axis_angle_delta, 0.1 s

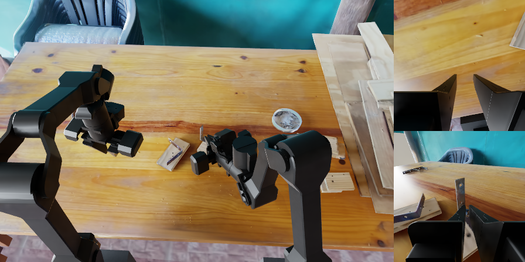R 384 -20 32, 79 55 -27, 55 -83 -5, 4. L 295 237 81, 0 0 -100, -26 -97 0, 25. Camera -115 -11 739, 60 3 -80, 5 -100 0

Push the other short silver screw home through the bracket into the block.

right position: 0.0 0.0 -0.4; rotation: 0.57 -0.33 0.75 0.2; gripper: 0.1
left position: 0.0 0.0 0.0; rotation: 0.01 -0.40 0.92 0.1; gripper: 2.6
